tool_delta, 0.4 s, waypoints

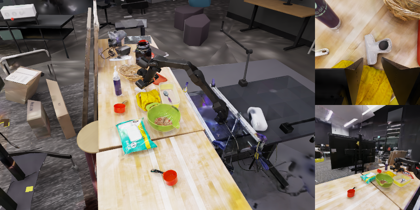R -93 784 1146, -38 90 21, 60 6 80, 39. Camera 831, 0 64 77, 100 0 0

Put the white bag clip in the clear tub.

R489502535500498500500
